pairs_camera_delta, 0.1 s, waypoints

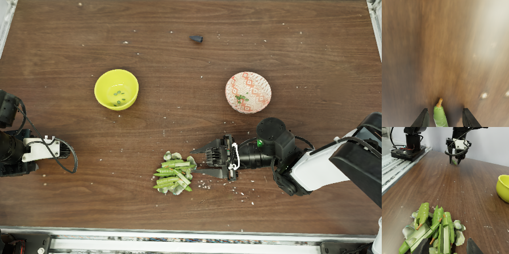R 13 79 679, -97 12 21, -8 -98 18, 36. L -387 82 729, 1 31 95, 11 94 -31, 33. Camera 726, -1 -36 -93

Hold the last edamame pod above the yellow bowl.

R: position x=+20 y=-11 z=-24 rotation rx=+0.4 ry=-0.3 rz=+3.0 grip=+1 | L: position x=+5 y=-6 z=+8 rotation rx=-3.0 ry=-1.3 rz=-2.7 grip=-8
